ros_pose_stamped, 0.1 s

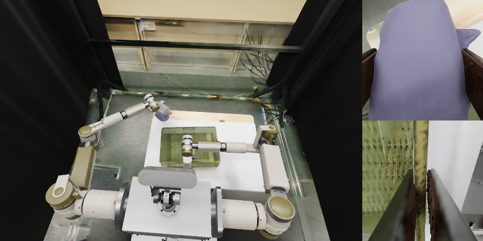R 329 -52 121, -6 -1 -100, -99 -10 6, 8. L 694 141 141, 34 -16 -93, -44 -90 0, 64. Camera -102 -47 1304, 53 4 -85, 7 -100 0
right_pose: {position: {x: 0.3290, y: -0.0517, z: 0.1212}, orientation: {x: 0.741, y: -0.670, z: -0.018, w: 0.022}}
right_gripper: {position: 0.0077}
left_pose: {position: {x: 0.6937, y: 0.1407, z: 0.1409}, orientation: {x: 0.956, y: -0.221, z: 0.187, w: 0.041}}
left_gripper: {position: 0.0641}

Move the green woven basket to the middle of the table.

right_pose: {position: {x: 0.3299, y: -0.0572, z: 0.1212}, orientation: {x: 0.662, y: -0.749, z: -0.020, w: 0.019}}
right_gripper: {position: 0.0000}
left_pose: {position: {x: 0.6995, y: 0.1408, z: 0.1068}, orientation: {x: 0.957, y: -0.224, z: 0.181, w: 0.046}}
left_gripper: {position: 0.0238}
